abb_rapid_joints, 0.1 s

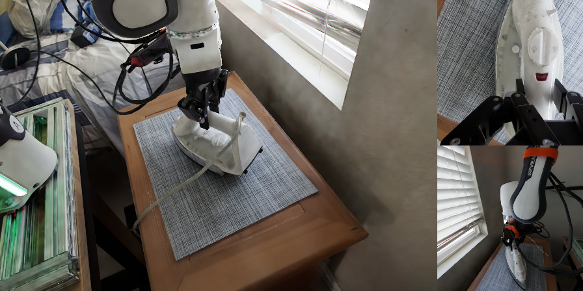R joints -13 13 4 -154 -5 166 55, 394 -54 136, -2 1 -100, 85 53 -1, 35. Camera 286 -488 538, 17 65 -74, 91 -40 -13
MoveAbsJ [-13.2,12.9,4.4,-154.1,-4.9,165.8,55.0], vmax, fine, tool0;
g_MoveTo 35.3;

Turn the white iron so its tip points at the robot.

MoveAbsJ [-18.5,12.8,7.2,-149.8,-5.7,162.1,37.6], vmax, fine, tool0;
g_MoveTo 0.0;
